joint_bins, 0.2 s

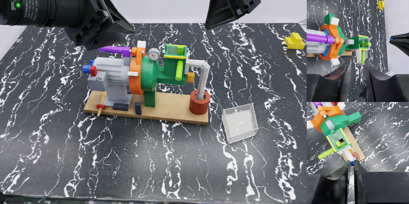R joints 27 82 83 -45 -22 -18, 313 -89 262, 43 62 -65, 82 -57 0, 8. L joints -37 63 58 -23 -3 -53, 268 76 264, 74 -50 -45, -6 -72 69, 25. Camera -104 -8 483, 67 5 -74, 6 -100 -2

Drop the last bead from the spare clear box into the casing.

132 146 155 116 110 110 0 128 128 128 128 128 128 69
